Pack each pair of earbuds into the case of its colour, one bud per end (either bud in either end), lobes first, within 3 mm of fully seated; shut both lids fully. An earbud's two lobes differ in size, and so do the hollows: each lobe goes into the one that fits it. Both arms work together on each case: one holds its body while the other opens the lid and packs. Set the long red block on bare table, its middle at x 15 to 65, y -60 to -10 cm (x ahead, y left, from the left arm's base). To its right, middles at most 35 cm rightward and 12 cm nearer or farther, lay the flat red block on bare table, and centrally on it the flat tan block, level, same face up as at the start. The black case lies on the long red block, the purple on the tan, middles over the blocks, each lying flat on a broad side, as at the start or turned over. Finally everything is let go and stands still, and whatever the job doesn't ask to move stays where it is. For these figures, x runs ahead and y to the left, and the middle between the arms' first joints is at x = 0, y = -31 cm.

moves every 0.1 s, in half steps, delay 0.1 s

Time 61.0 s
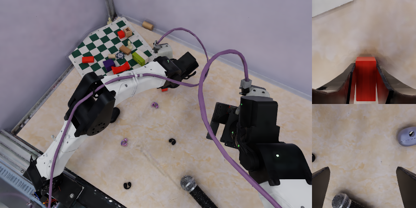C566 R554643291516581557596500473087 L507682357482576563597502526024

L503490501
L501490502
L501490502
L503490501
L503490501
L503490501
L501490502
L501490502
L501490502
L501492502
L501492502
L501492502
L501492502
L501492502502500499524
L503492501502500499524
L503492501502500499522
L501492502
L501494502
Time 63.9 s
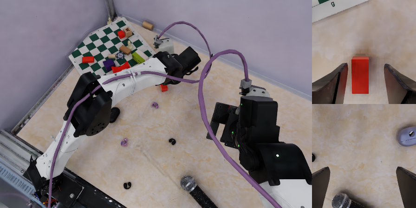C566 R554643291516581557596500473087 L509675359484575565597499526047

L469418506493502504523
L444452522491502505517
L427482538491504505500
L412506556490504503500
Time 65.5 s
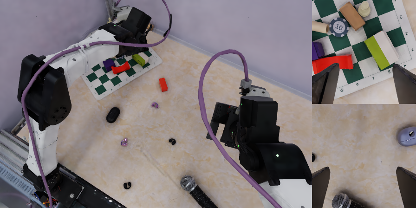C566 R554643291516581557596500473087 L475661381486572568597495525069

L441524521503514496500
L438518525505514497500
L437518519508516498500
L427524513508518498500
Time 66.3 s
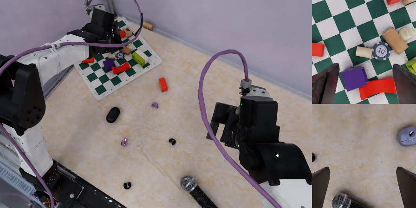C566 R554643291516581557596500473087 L451662386487566574598496522069

L436520501509516500500
L435514502513516502500
L437512498514516504500
L435516490512518505500
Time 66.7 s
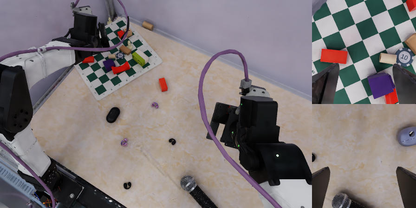C566 R554643291516581557596500473087 L439663385486562577598497520069

L442512494512516505500
L458526498511516503500
L478538498508516502500
L491550496504516500500
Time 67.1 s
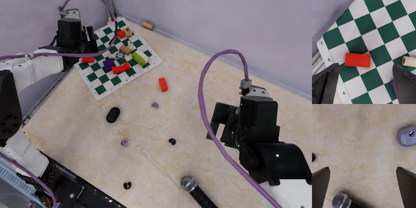C566 R554643291516581557596500473087 L428663384485558580598499519069

L493552495504514500500
L494550497502512499500
L494550497502512499500
L495550496499512498500
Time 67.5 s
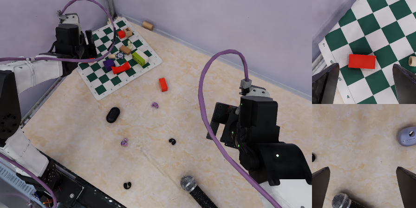C566 R554643291516581557596500473087 L427665384486555583599500517069

L493556492497510499500
L492560490496510500500
L494560490496510500500
L497560490493510499500
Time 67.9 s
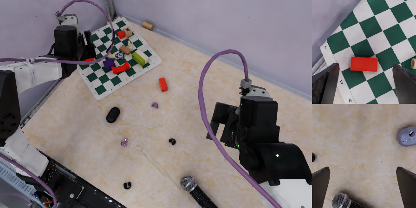C566 R554643291516581557596500473087 L425666384486552584599500516069

L500558491493510499500
L501556490492510498500
L501558490490510499500
L500560488490510499500
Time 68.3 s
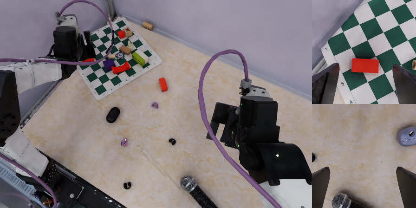C566 R554643291516581557596500473087 L425666384487551585599499516069

L500556488490508499500
L502540492493506499500
L505514497
L505494504
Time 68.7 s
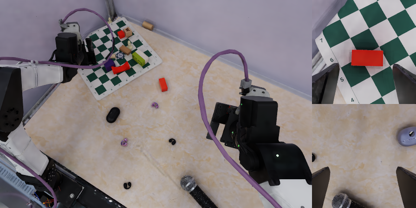C566 R554643291516581557596500473087 L425674382490556582599500513069

L502490503
L501494502
L500494500
L500496500
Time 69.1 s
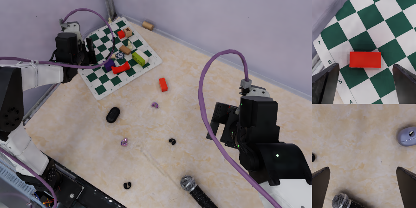C566 R554643291516581557596500473087 L425674383491555583599499512069

hold
hold
L500496500
hold
hold
L500496500
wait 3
L497496499
L498496501
L498496501
L500494500
L499494503
L501494502
L499508510
L500520516
L500526521
L499534523502502499500
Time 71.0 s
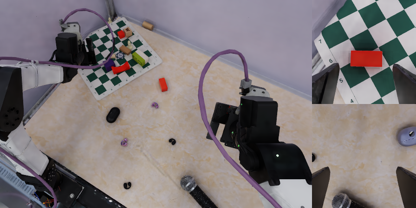C566 R554643291516581557596500473087 L425674383490555583599500512069

L499536523
L500530525
L500522525
L501518527
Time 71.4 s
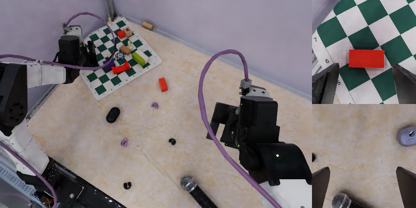C566 R554643291516581557596500473087 L425679383490557582599500512069

L500520525
L499522523
L498520522
L499514519
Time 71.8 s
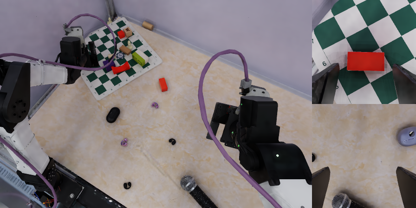C566 R554643291516581557596500473087 L425681384490556582599500512069

L499510519
L499508519
L498510517
L498510517
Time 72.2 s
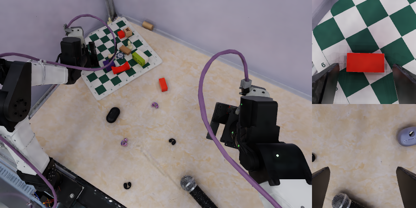C566 R554643291516581557596500473087 L425681385490556583599500512069

L499510514
L500504509
L503498505
L504496503
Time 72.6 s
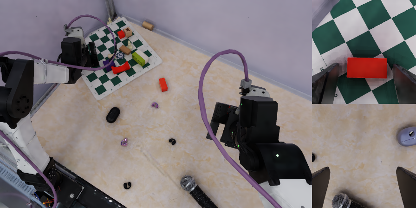C566 R554643291516581557596500473087 L424683386490555583599499512069

L503496501
hold
hold
hold
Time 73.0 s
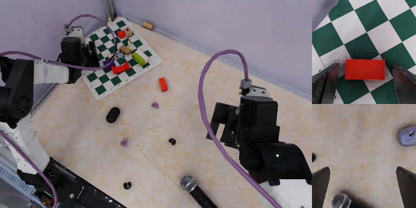C566 R554643291516581557596500473087 L425682387491555583599499511069

L499500498498500501460
L499500498498500501460
L499500498498500501460
L499500498498500501460
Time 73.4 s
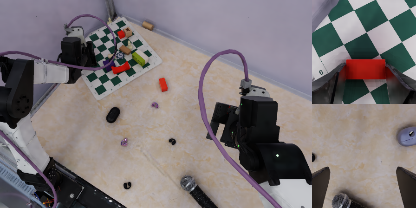C566 R554643291516581557596500473087 L425682387491554583599499511050

L499500498498500501460
L499502498498500501460
hold
hold
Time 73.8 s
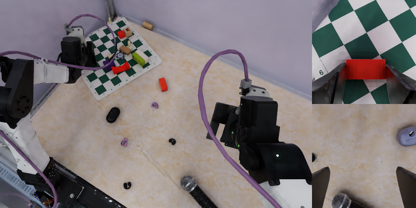C566 R554643291516581557596500473087 L425682387491555583599500511050

hold
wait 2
R523490485500504500500 L499474503
R547482469501506502500 L500448504
R552480466501506502500 L500444504
